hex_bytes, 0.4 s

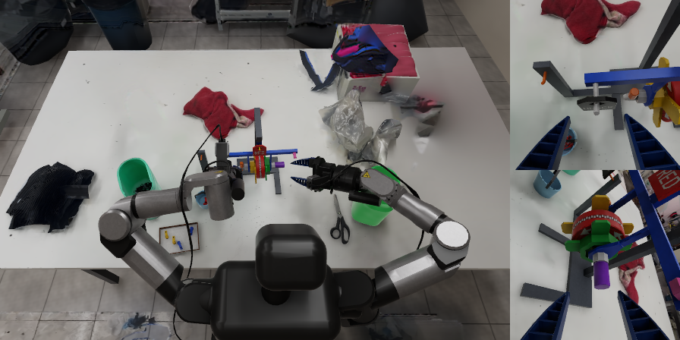R 137 986 580, -83 40 40, -3 -74 67, 50. L -115 919 549, -4 71 71, 100 1 5, 59. Camera 1157, -1 86 51, 100 1 0

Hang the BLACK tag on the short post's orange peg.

8008008008008008008238098028DD8137FC8186A7
